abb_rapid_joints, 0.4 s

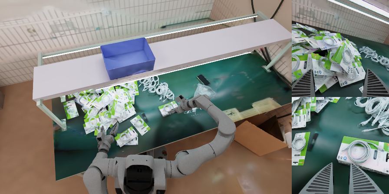R joints 51 -65 -138 -95 86 -43 32, 532 -245 117, 18 46 -87, 65 -72 -24, 39. L joints 141 -18 -9 -168 -16 31 -12, 355 257 173, 93 -1 -36, 12 -94 31, 119. Camera -135 -12 1396, 53 0 -85, 3 -100 2
T_ROB_R: MoveAbsJ [50.7,-65.0,-138.0,-95.3,85.9,-42.8,31.6], vmax, fine, tool0;
T_ROB_R: g_MoveTo 38.6;
T_ROB_L: MoveAbsJ [141.4,-18.3,-9.0,-168.1,-16.2,31.4,-12.1], vmax, fine, tool0;
T_ROB_L: g_MoveTo 118.9;

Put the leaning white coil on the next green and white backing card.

T_ROB_R: MoveAbsJ [55.9,-72.2,-138.3,-101.7,82.9,-47.6,31.5], vmax, fine, tool0;
T_ROB_R: g_MoveTo 39.7;
